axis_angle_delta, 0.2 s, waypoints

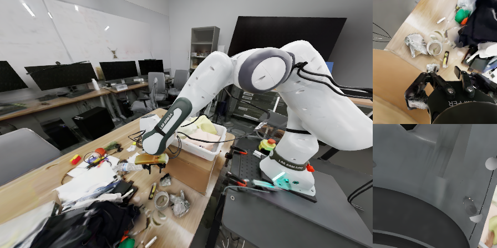R 581 303 204, -12 21 -97, 82 57 2, 52. Camera 272 515 789, 39 -72 -58, -87 -49 2

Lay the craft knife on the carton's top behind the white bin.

position: 2.1 1.0 -4.0; rotation: -0.09 0.17 -0.98 4.6; gripper: 5.2
